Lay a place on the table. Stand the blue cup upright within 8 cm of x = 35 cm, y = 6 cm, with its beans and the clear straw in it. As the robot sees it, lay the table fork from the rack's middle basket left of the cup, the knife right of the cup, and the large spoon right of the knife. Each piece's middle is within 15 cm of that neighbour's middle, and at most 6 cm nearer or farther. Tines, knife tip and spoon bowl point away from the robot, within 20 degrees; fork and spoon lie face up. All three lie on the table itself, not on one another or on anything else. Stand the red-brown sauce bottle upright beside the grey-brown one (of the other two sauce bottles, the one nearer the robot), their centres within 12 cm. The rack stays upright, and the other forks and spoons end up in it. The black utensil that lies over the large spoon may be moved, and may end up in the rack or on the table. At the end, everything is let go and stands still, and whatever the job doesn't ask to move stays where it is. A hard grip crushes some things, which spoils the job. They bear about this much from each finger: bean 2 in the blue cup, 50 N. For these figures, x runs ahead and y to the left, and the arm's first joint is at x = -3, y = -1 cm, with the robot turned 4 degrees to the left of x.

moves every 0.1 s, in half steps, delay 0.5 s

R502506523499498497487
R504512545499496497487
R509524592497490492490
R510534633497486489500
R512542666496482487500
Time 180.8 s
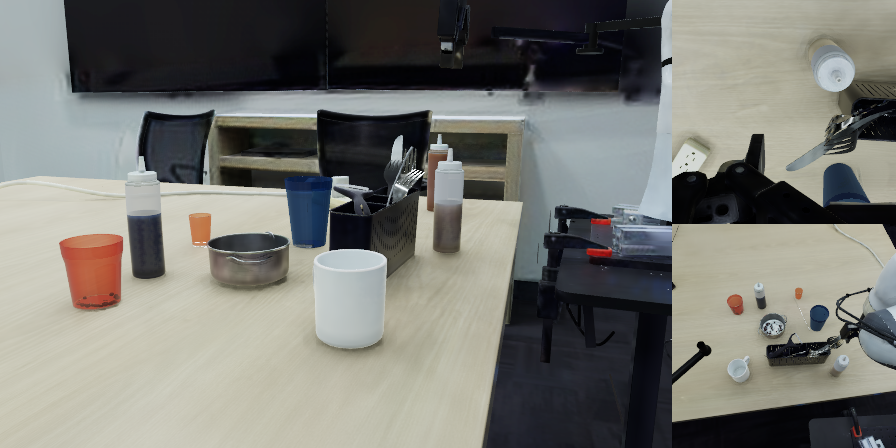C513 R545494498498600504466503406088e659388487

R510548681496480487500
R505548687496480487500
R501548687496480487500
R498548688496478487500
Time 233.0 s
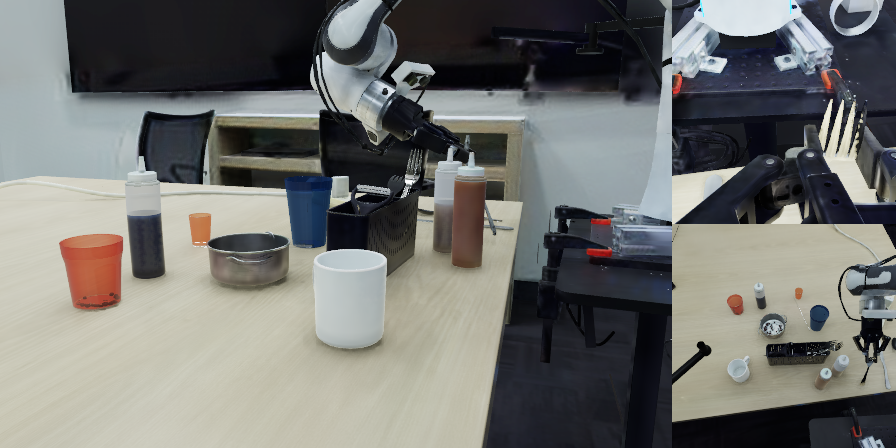C513 R558528514578545457452499412026e587416518

hold
hold
hold
hold
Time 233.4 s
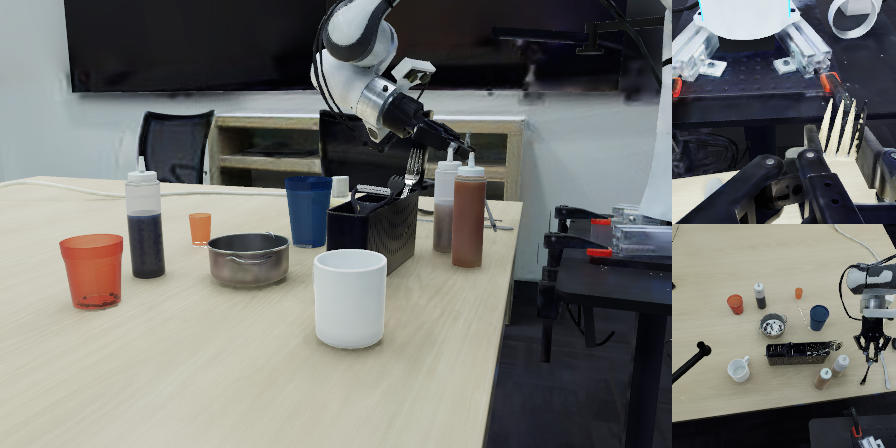C513 R559527513579544457452499412026e587416517

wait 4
R487518507
R476534512
R451550524501498503490
R427566537502498505490
R411578546504498509490
R404584552504498509490
R405592553505498512490
R410598553506496510490
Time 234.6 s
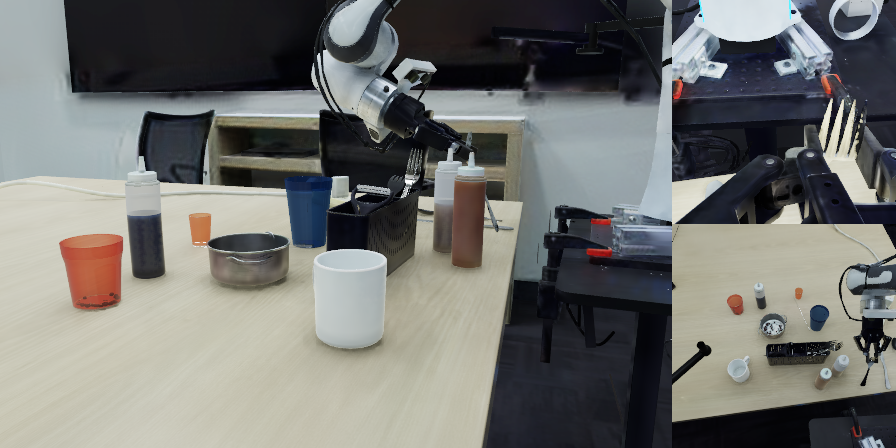C513 R559527514579544457452500412026e586417518

R418610550506496510490
R422618547505496512490
R433616542505496512490
R442610538505496512490
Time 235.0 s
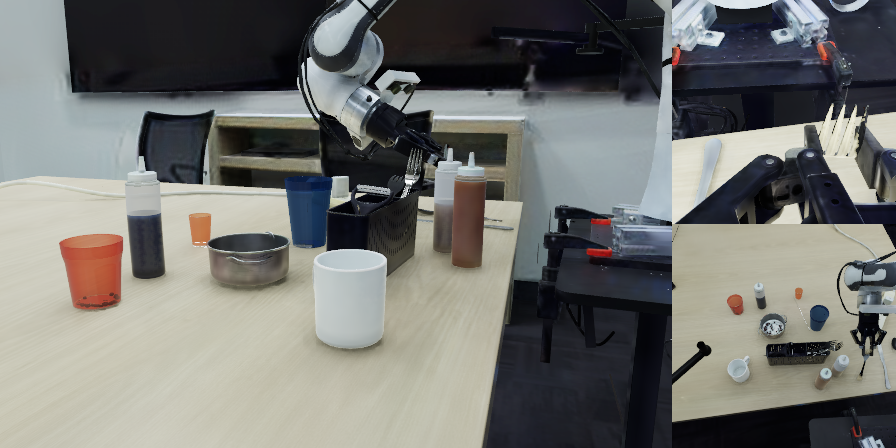C513 R548535518576549457451499413027e581425520

R453598534504496509490
R459588531504496509490
R465578529504496509490
R468572526504496509490
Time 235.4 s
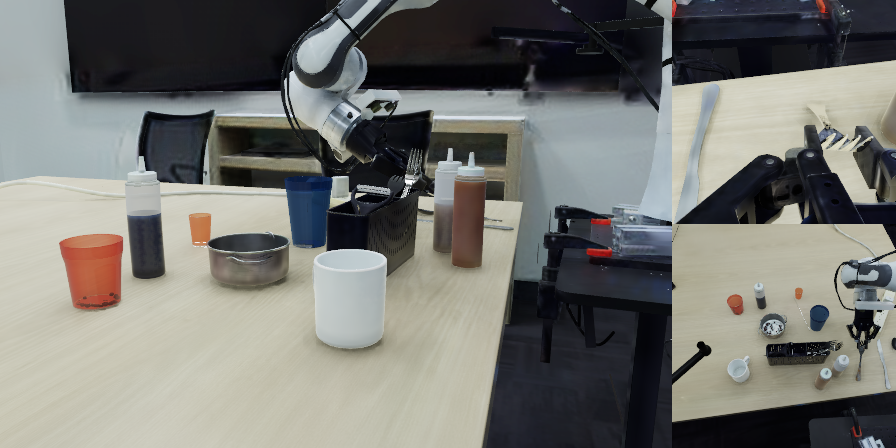C513 R539546523574553458451499413027e576436522

R475558523503496508490
R480546521503496508490
R484538519502496505516
R486534518502496505516
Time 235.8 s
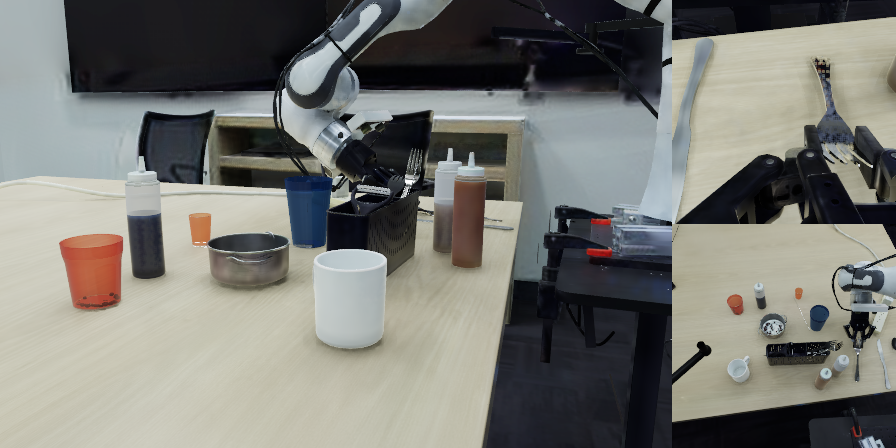C513 R534555525573555459452499413027e573444523

R488532519502496505516
R489532517502496505508
R493528514
R495520509
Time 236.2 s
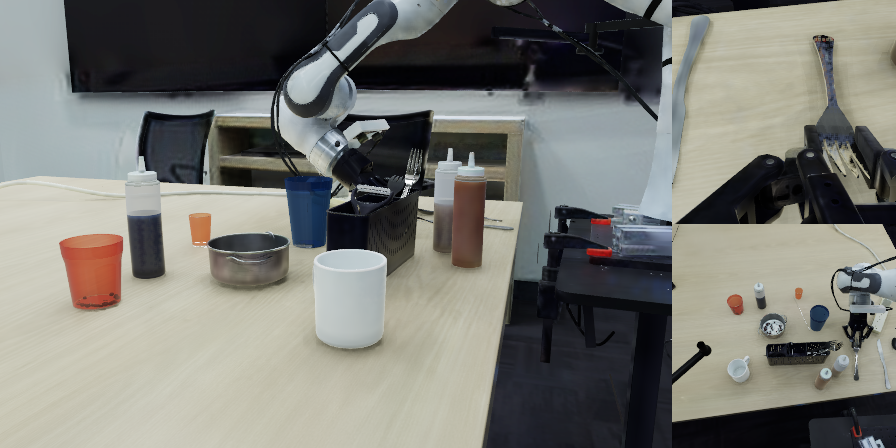C513 R533558526572557460451499413026e572447523

R496510503
hold
R497496496
R499494497
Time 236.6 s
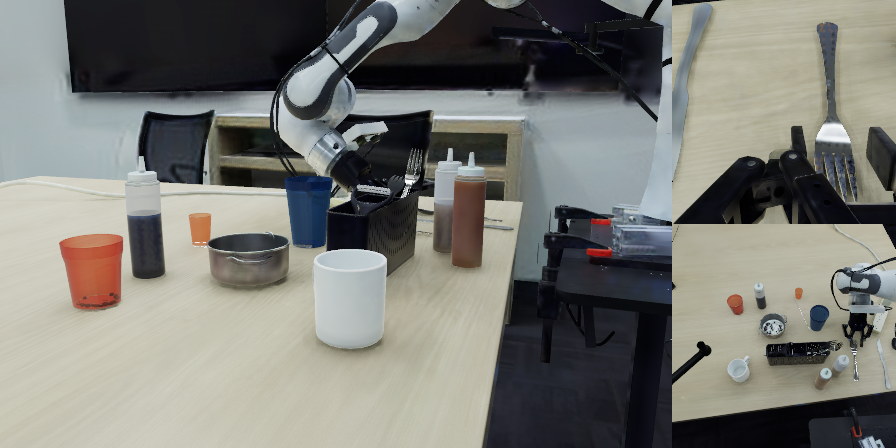C513 R532561527571558461452500412042e572449523

R501494498
R503494499
R505496498
R504496500
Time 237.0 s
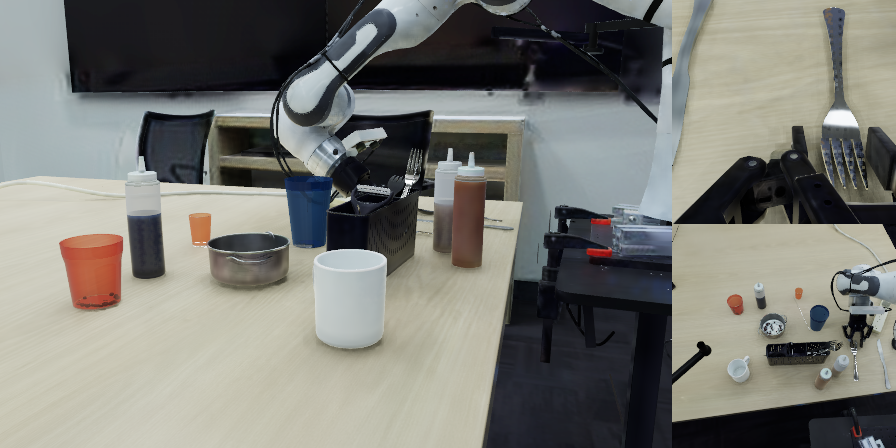C513 R531563528571559462453499412042e571451524

R505496498
R505496498
R505496498
R494474504
R485452508
R463412515503500504500
R445380519504500509500
R427366505513502531500
R417366491520504549500
R411370472528506568500
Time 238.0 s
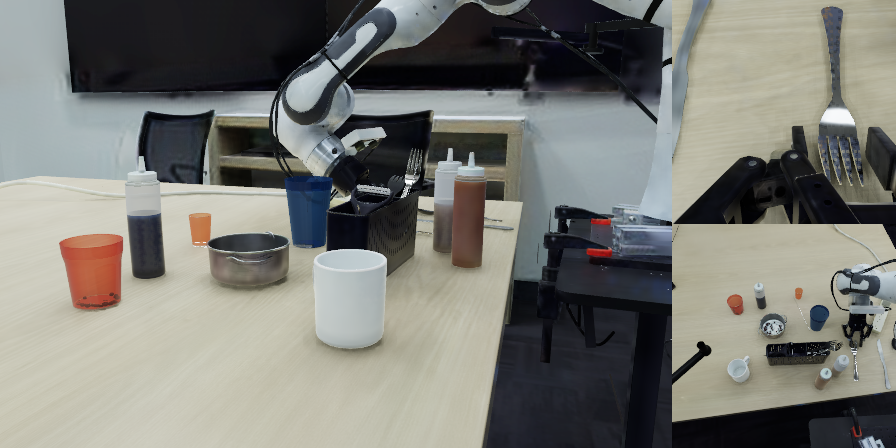C513 R530562528571559462453499412042e572450524

R416372454534508578500
R422392433537510582500
R427410415536512584500
R440448411529512571500
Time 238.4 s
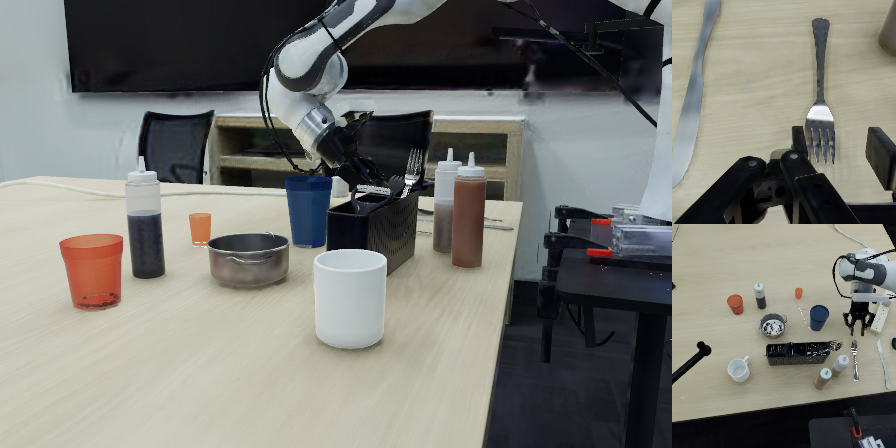C513 R519546531562570464454496411042e575439522

R453476413523512559500
R470500435515512541500
R480510456509510530500
R491510482505510516500
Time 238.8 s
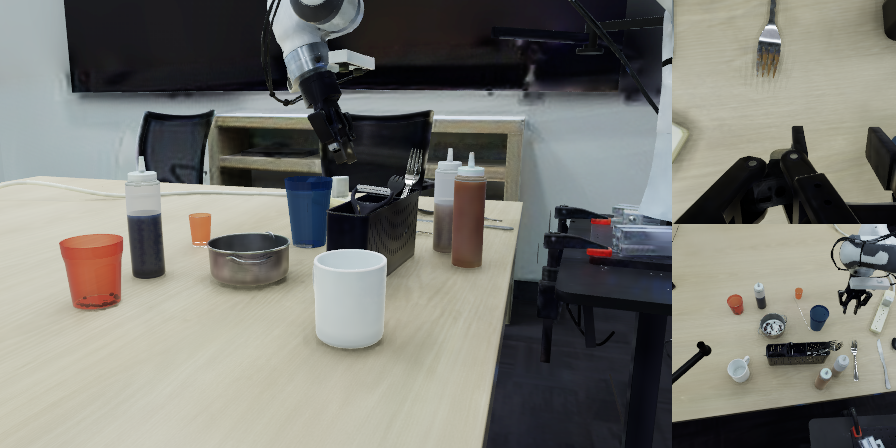C513 R499529526525595479456492411042e586416514

R499504497503508508500
R501498503501508503500
R501496503501508503500
R501496503501508503500
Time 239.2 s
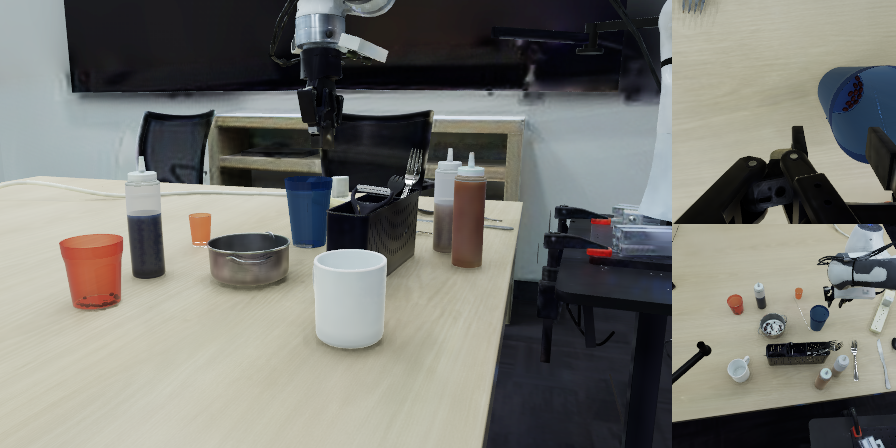C513 R491526513499599489457489410042e595405507

R503496504501508503500
R503498504500506500500
R503498504
hold
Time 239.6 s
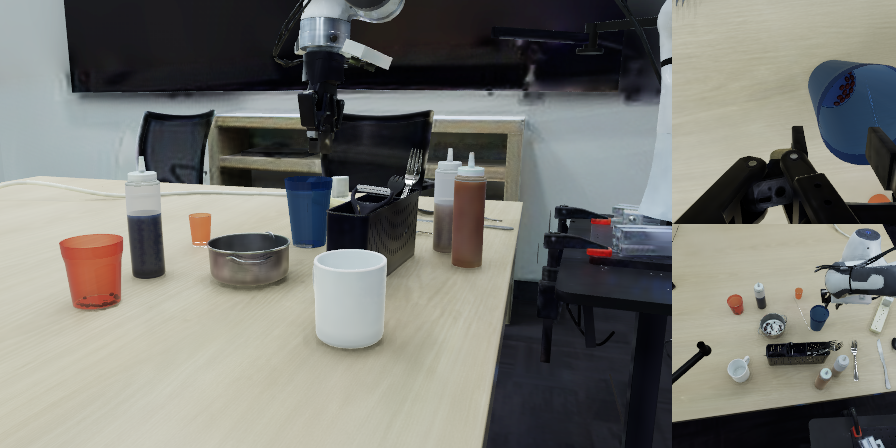C513 R490527513496599489457489410042e596404506

hold
hold
R500500496
R500500496
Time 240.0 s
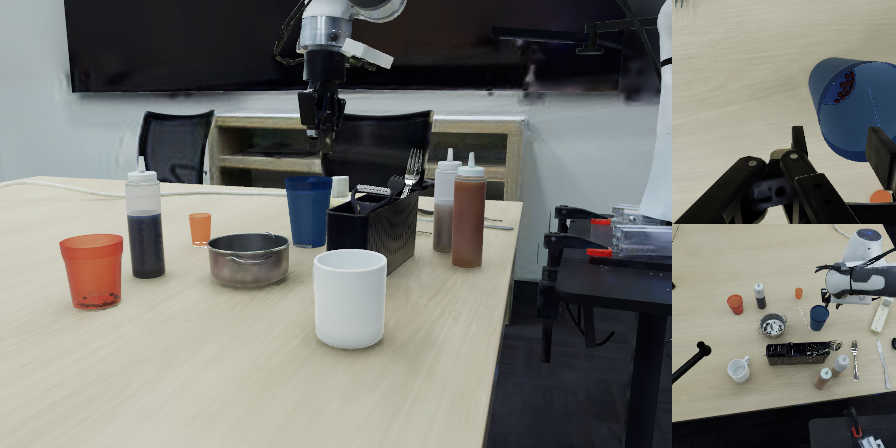C513 R490526513495599490455489412042e597403506

hold
hold
hold
hold
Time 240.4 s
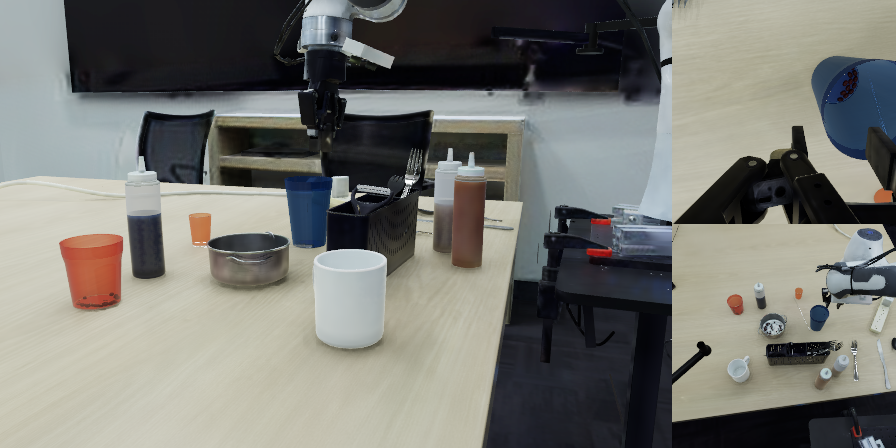C513 R490526513495599490454489412042e597403506

R495524497
R491548495
R488578494
R484604492
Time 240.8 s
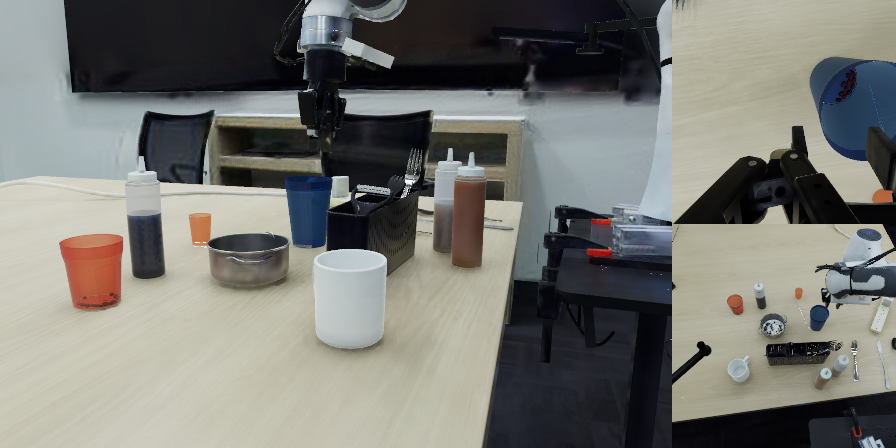C513 R490526513495599490454489412042e597404505

R486602493
R488588494
R488556496
R487530498
R485512499500500504460
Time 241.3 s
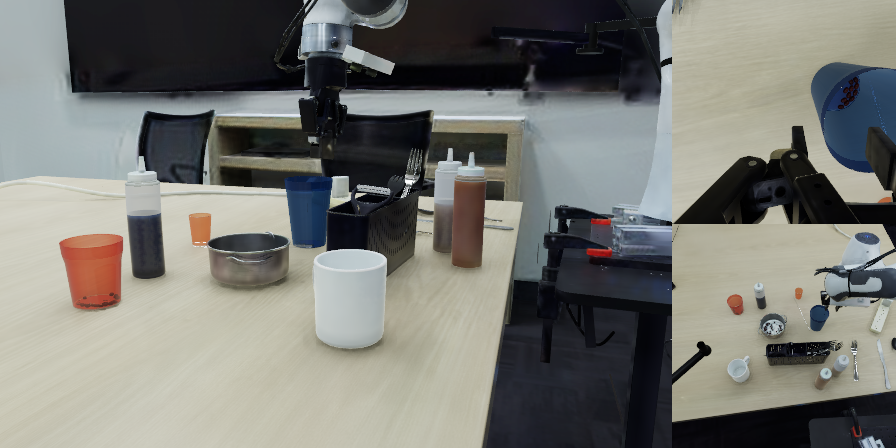C513 R491533512496599490454489412042e594406506

R485506499500500504460
R487506500500500504462
R487506498501500503472
R489508499499498502482
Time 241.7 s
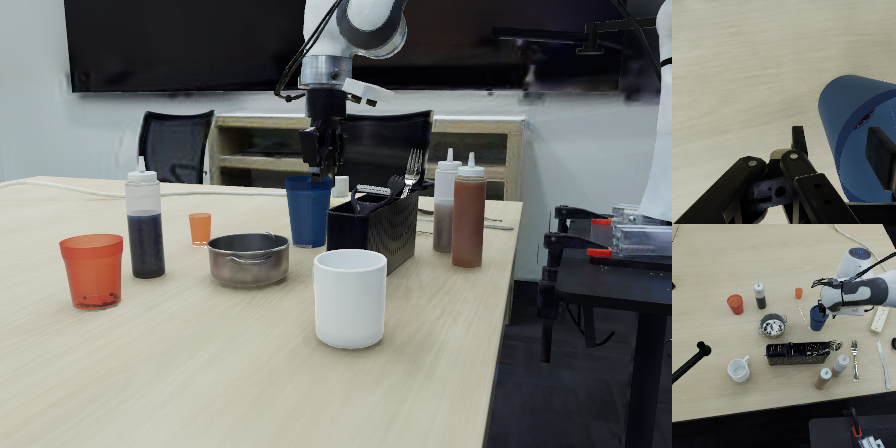C513 R491543511497599490454489412042e590410506

R492508498499498502493
R494508499500500500495
R494508499500500500495
R494508499500500500495
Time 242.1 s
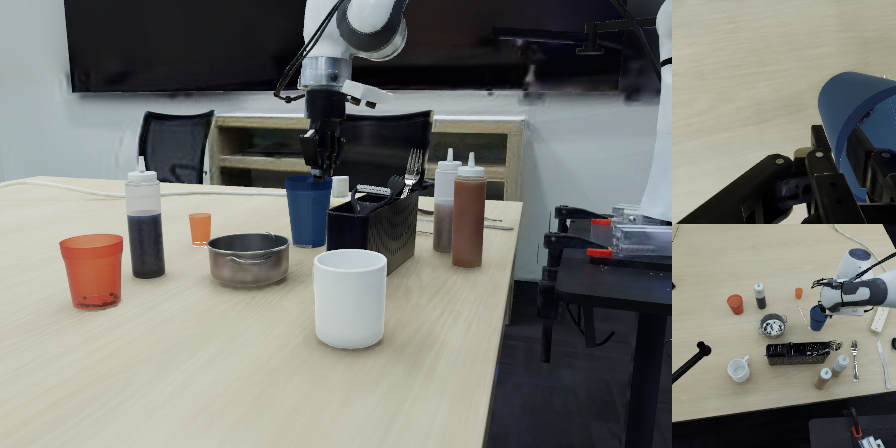C513 R491543512495599490454489412008e589410506

R494508499
R496508500
R498508499
R501508498
R501508498
R503508499
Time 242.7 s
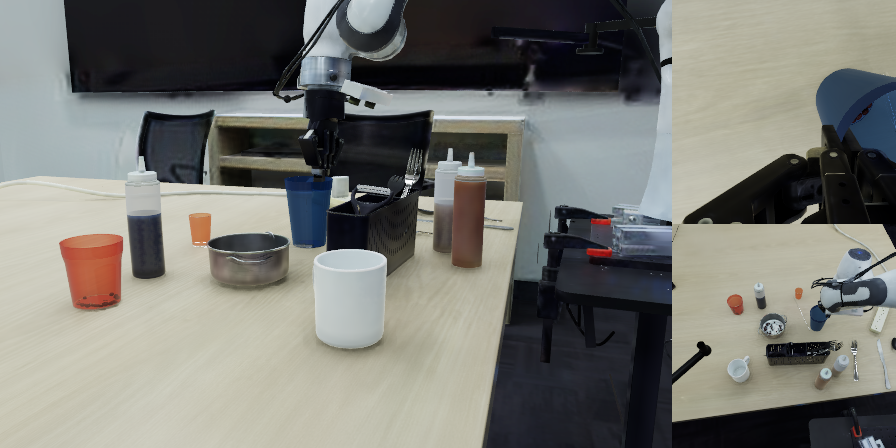C513 R490543512495599490454489412005e589410506

R503508499
R503508499
R503508499
R503508499
R504488502
R505466503
R518438514
R530410524
R565402549
R600404572
R639416589
R664428596
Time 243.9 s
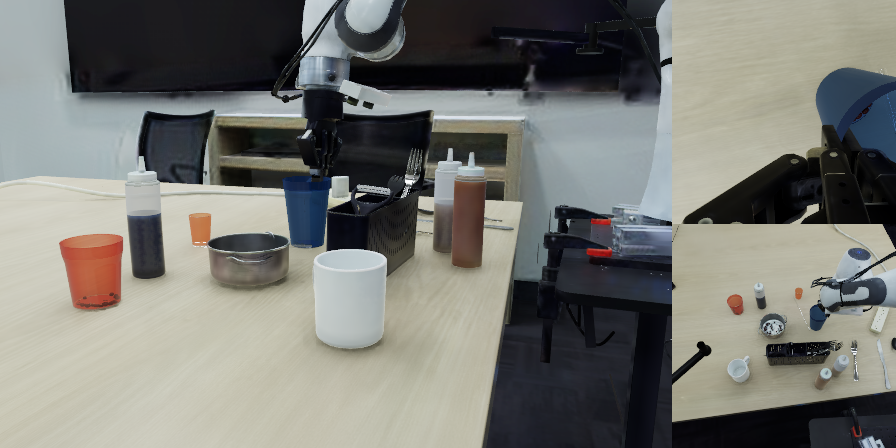C513 R489543512494599490454488412005e590410506

R681438591
R688446581
R693456561
R696466547
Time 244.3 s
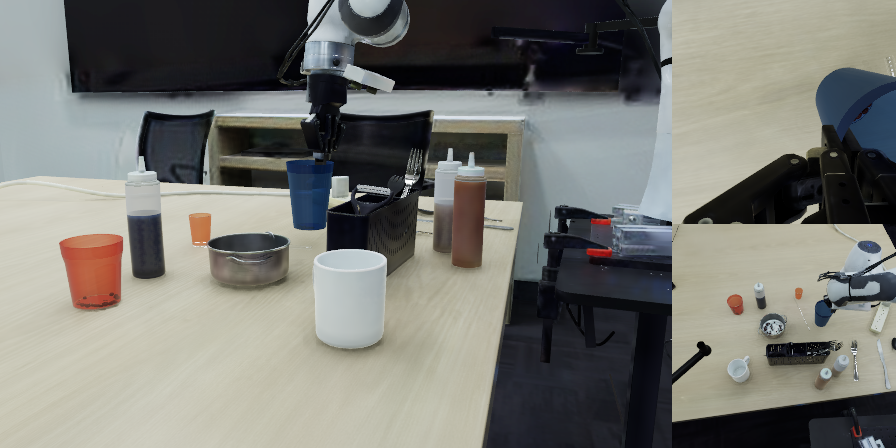C513 R494535520493599491453488413005e596405508

R696480531
R695490519
R671508509
R647522503500496504496
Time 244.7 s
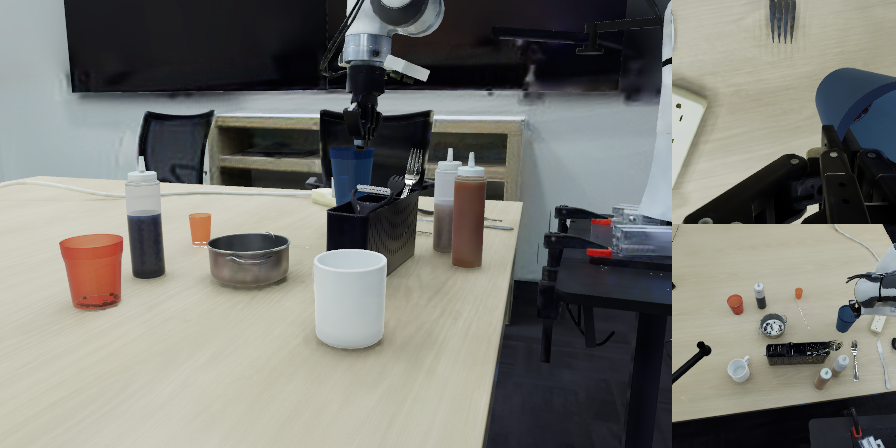C513 R516531536496599490453489413005e608397510

R605522498500496504496
R572520496
R543504495
R527492496
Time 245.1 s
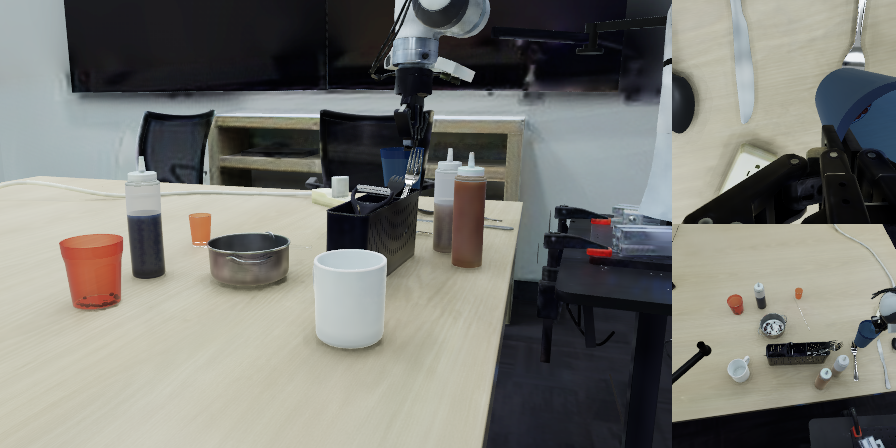C513 R540533542497599490453489413005e619392509

R519486498
R516482499
R516482499
R513482500
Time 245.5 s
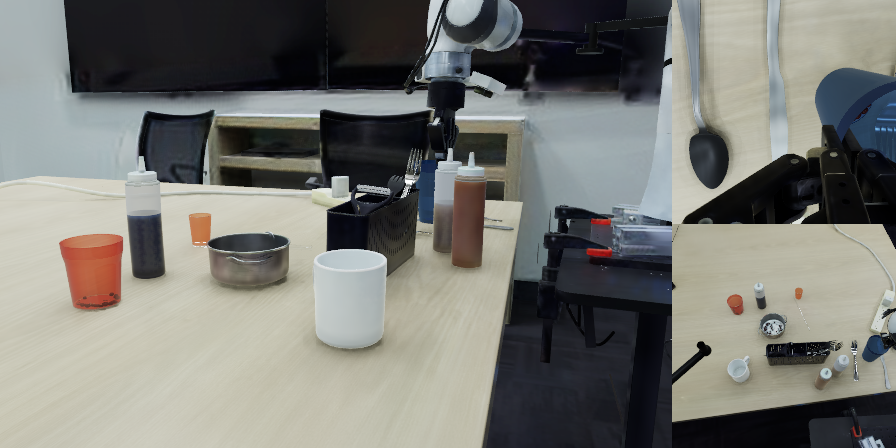C513 R551539542497599490453489412005e623390508

R510486498
R506492496
R504498497
hold
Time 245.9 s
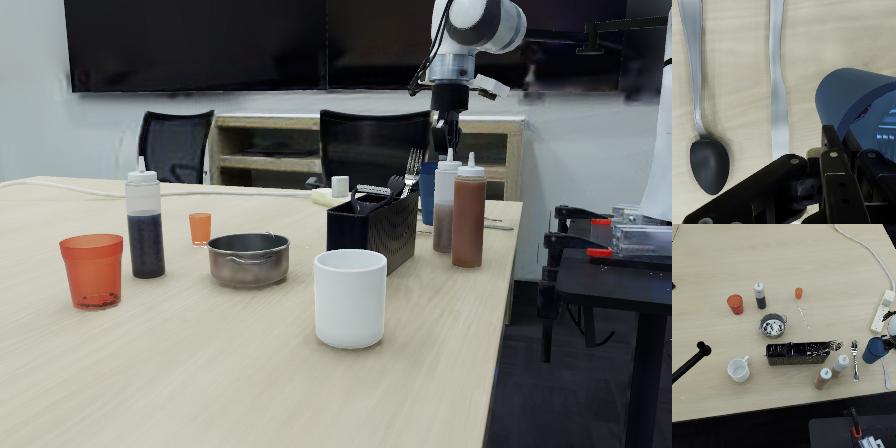C513 R553539542496599490454489412005e624390508

hold
R497504501
R497504501
R497504501
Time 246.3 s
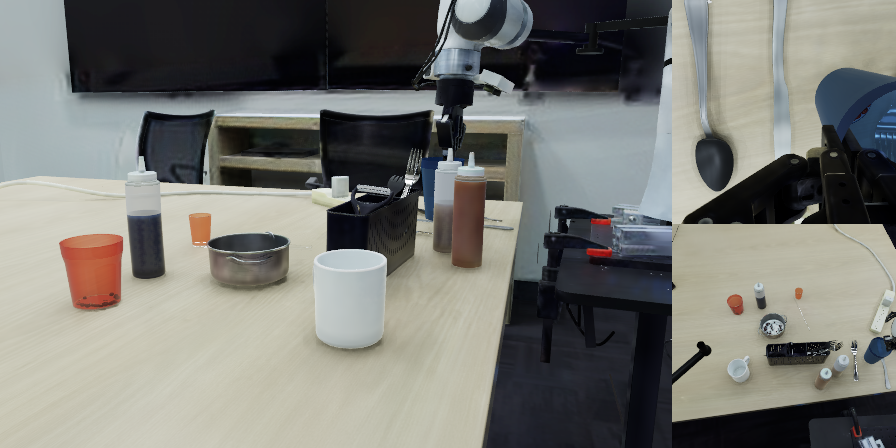C513 R554537541494599490454489412005e627389507

R497504501
R497504501
R497504501
R497502501
hold
R496500500
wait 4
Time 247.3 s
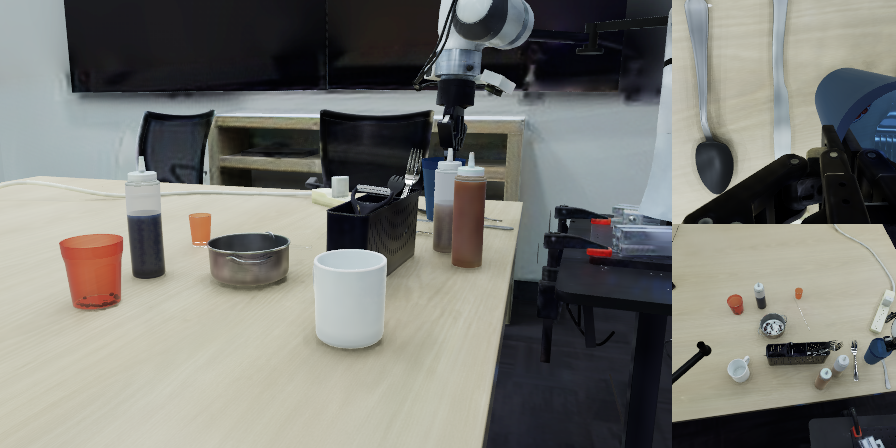C513 R554538541495599490454489412005e627389507

hold
hold
R500512500
R500526500
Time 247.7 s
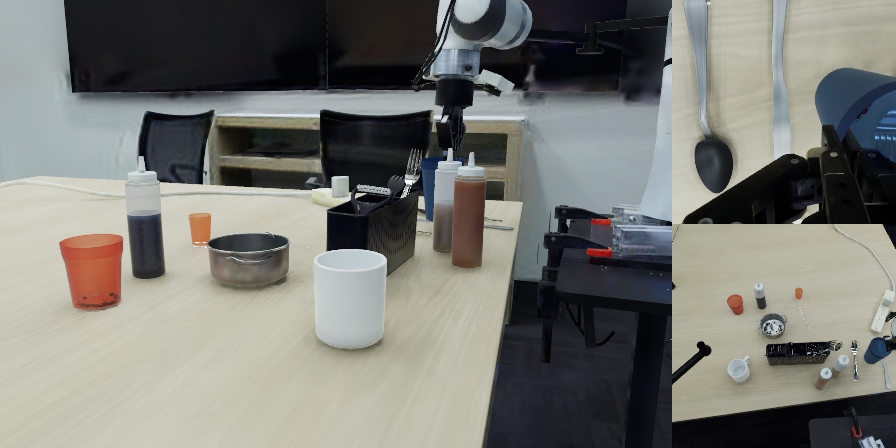C513 R554538541495599490454488412005e626389507

R500534500
R496540503
R493530505
R490520506
R489510503504500505496
R489504503504500505496
R492504503504500505526
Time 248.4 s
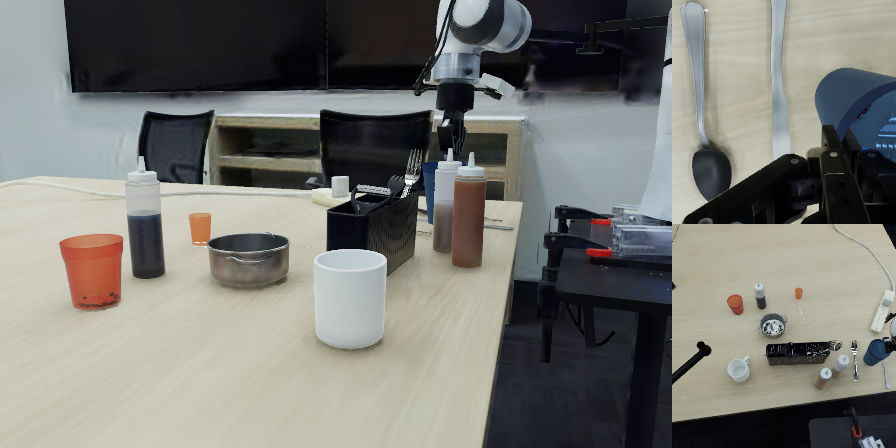C513 R555541541496599488454488412005e624390508

R492504503504500505526
R495504502503498504523
R498504499503498504513
hold
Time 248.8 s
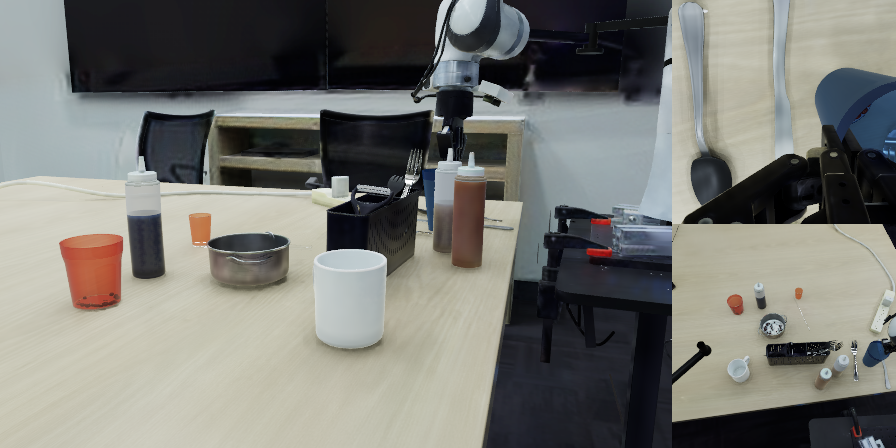C513 R555543541497599488454488412005e622391509

R505502498
R505500498
R505498498
R503498499
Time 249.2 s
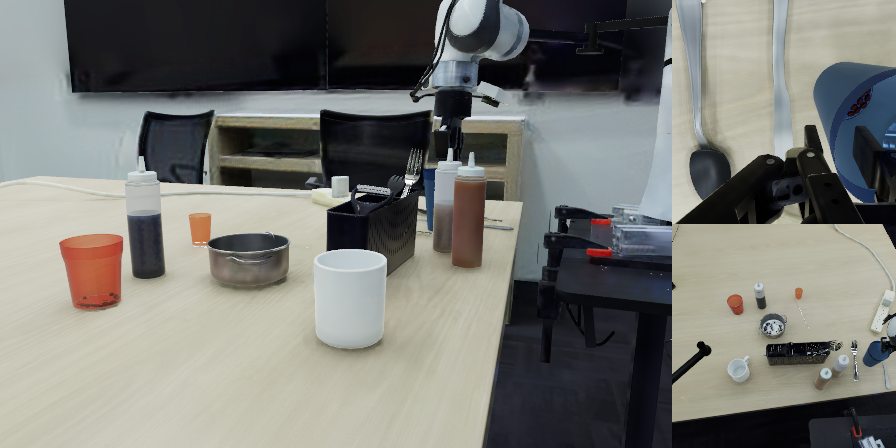C513 R553543542495599489454488412030e621391509

hold
R503496499
R500496500
R500496500
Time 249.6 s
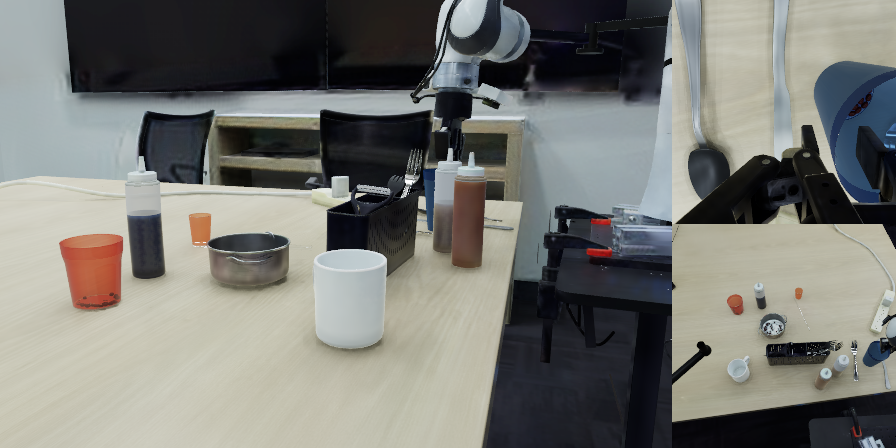C513 R554544542494599490455488412030e621391509

R500496500
R500496500
R500474500
R501452498
R497414496
R497384492
R470388484502498496505
R444404478504496497505
R401444465505490498505
R369480453505486498500
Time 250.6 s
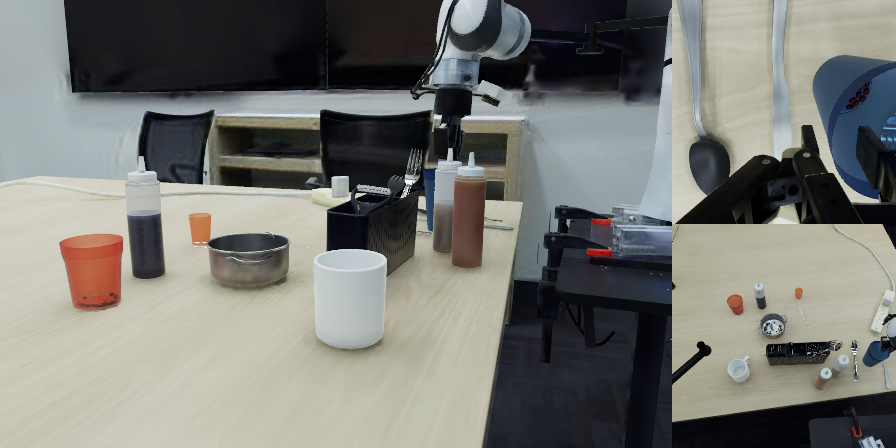C513 R552540542493599490456488411030e625390507

R346510445506484496500
R332530443506484496500
R325546442506484496500
R322556440507484499500
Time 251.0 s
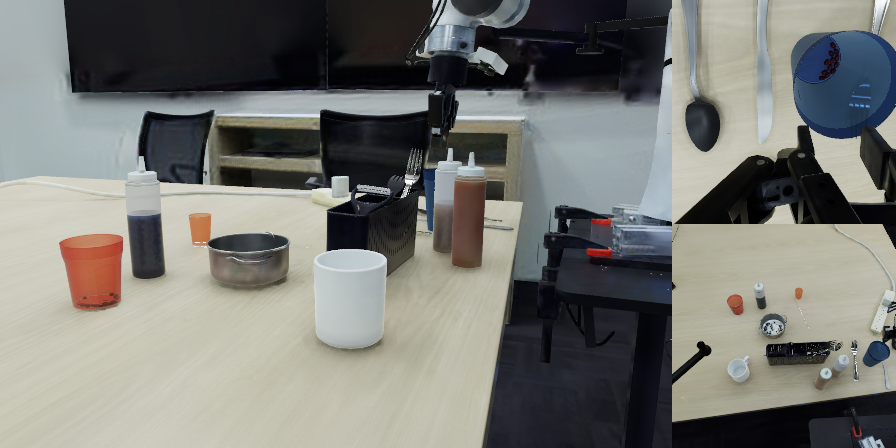C513 R545524539490599492459488409035e632388503

R325568434509486500500
R328574427510486503500
R335582418510486503500
R340586413510486503500
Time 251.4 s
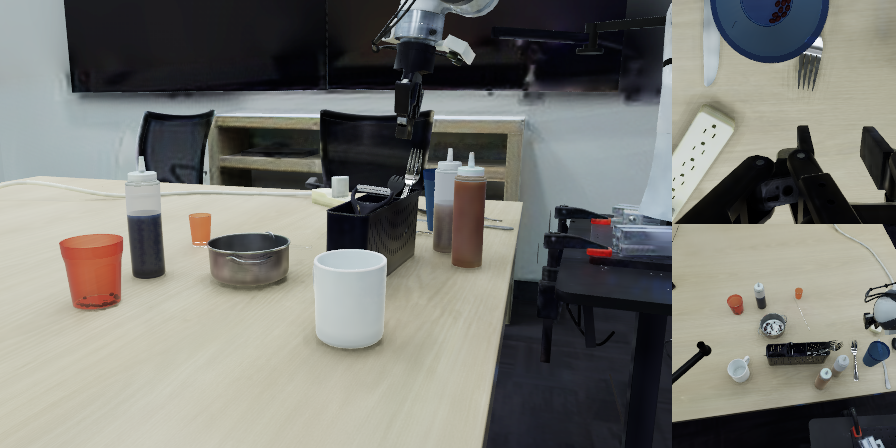C513 R524522529488599494469490405035e623390503

R345592411510486503500
R345596411512486504500
R366604424510490503500
R384612438510494503500
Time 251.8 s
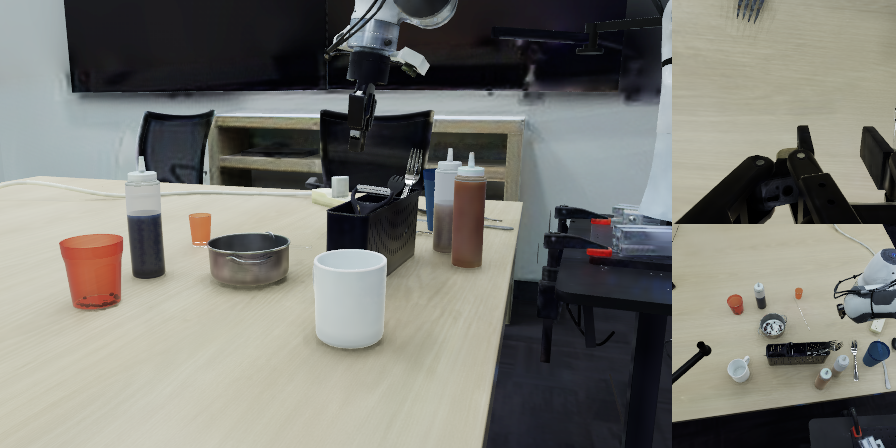C513 R502529516486599496479493402035e606398505

R415602465509498500500
R437588483507502499500
R457560500507502499500
R470538509507504499500
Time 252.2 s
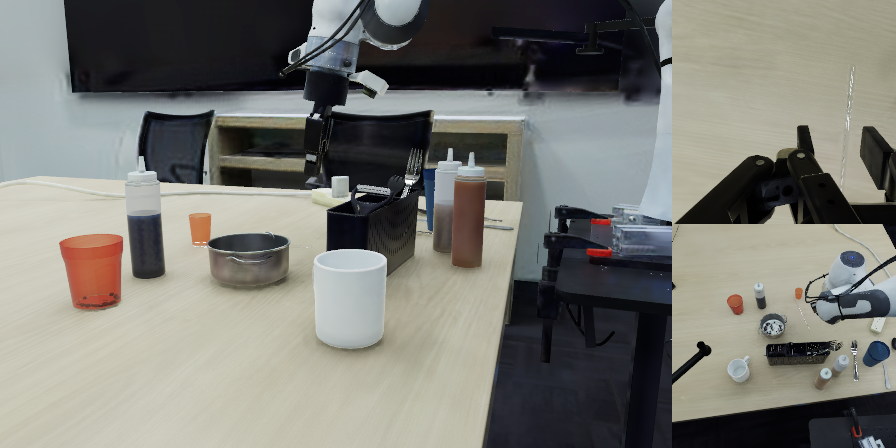C513 R483538500483599497489495401035e591408503

R478524511509504500500
R486520511507504499500
R489520508507502499500
R491522509507502499500
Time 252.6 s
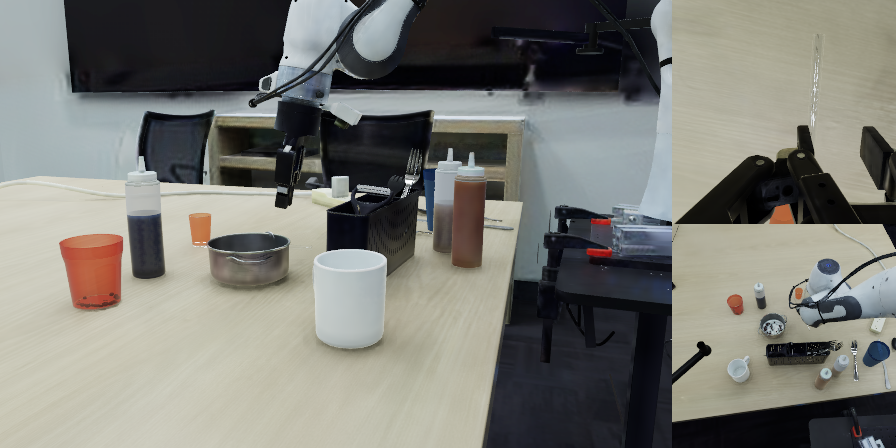C513 R474550494483598497491495401035e582418501

R493520505505502498500
R494516504
R495510502
R498502504
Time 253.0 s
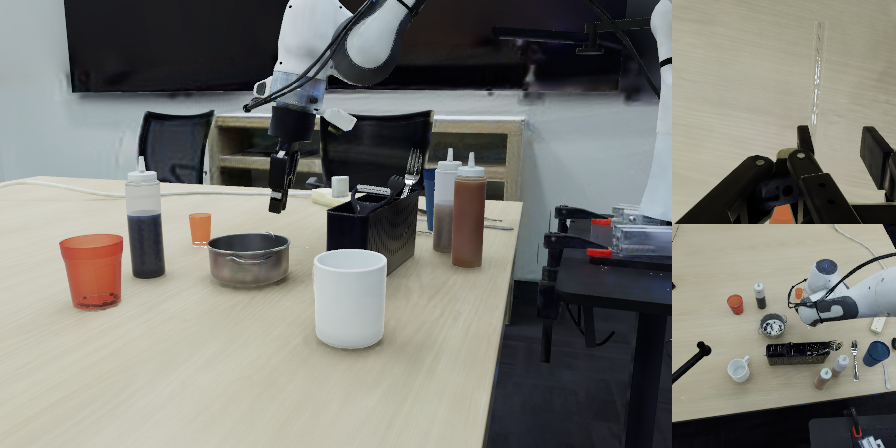C513 R472550495482598498491496401035e580420500

hold
R504496502
R504496500
R505496498
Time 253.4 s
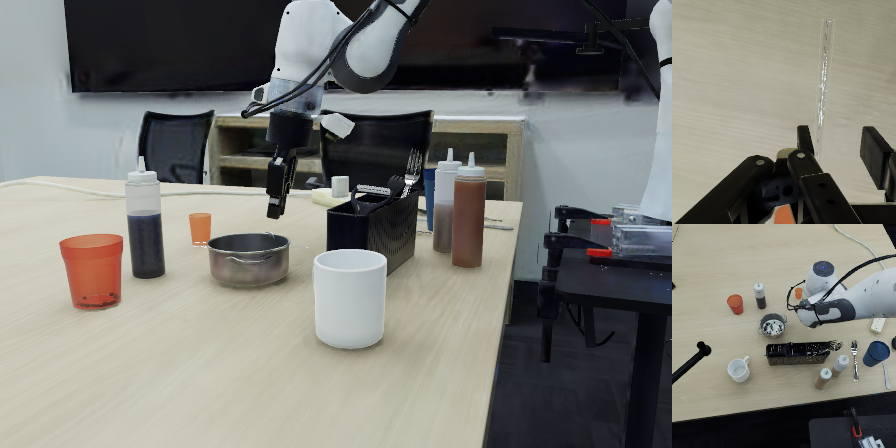C513 R471553495482598500490498401035e579422500

R505496498
R505496498
R505496498
R505496498
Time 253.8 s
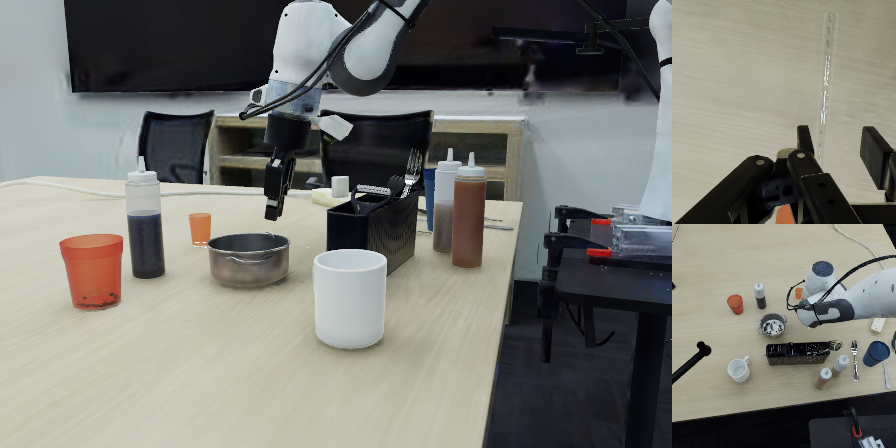C513 R471553496482598500490499401035e578423500

R505496498
R503514499
R503530499
R500546500
R498562499
R494562499
R487554500
R479544501
R477536502501500507500
R477530502501500507500
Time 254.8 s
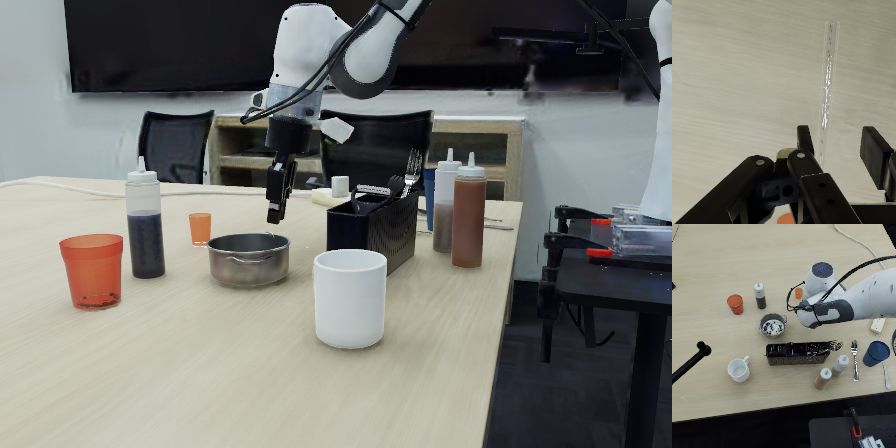C513 R472556495484599500490499401035e577424500

R479526502501500507500
R481524502501502507500
R481522502501502507500
R481520502501502507500
